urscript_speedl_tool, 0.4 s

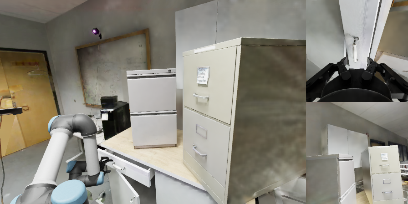R -376 730 933, 75 43 50, 25 -89 38, 70. Camera 678, -1 23 97, 100 5 0

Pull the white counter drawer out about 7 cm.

speedl(in_tool([-0.004, 0.031, -0.047, 0.01, 0.00, -0.01]), a=5)
rq_move(1)
